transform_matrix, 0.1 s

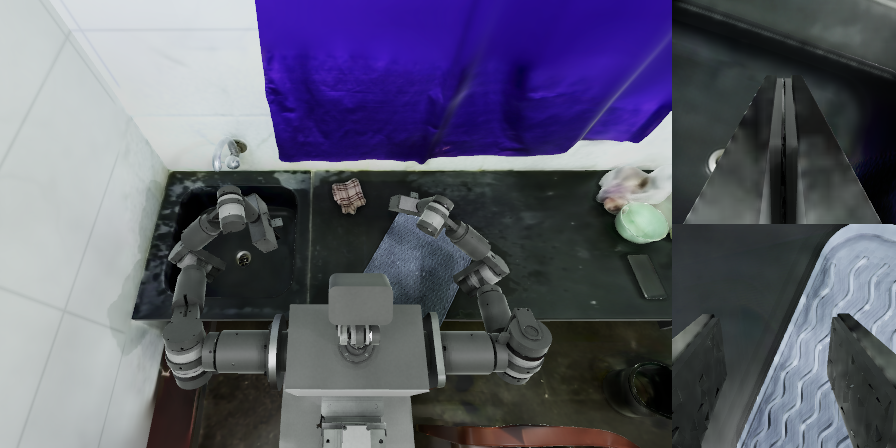R 517 -194 73, 43 19 -88, -10 -96 -26, 36. L 381 241 134, 7 -23 -97, -95 -31 1, 0. Camera -122 36 1208, 46 1 -89, 0 -100 -1
right matrix: 0.898 -0.105 0.428 0.517 -0.203 -0.961 0.190 -0.194 0.391 -0.257 -0.884 0.073; gripper: 0.036
left matrix: 0.306 -0.950 0.067 0.381 -0.922 -0.313 -0.230 0.241 0.239 0.008 -0.971 0.134; gripper: 0.000

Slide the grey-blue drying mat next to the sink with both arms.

right matrix: 0.918 -0.329 0.223 0.429 -0.364 -0.921 0.140 -0.281 0.159 -0.210 -0.965 0.043
left matrix: 0.306 -0.950 0.067 0.381 -0.922 -0.313 -0.229 0.241 0.238 0.008 -0.971 0.134
